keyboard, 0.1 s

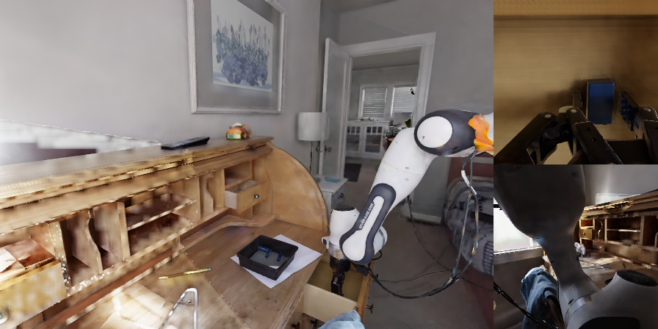R 338 672 786, 0 100 0, -54 0 -84, 42. Camera 537, 0 21 98, 100 1 0

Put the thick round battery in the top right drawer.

> r16 x1
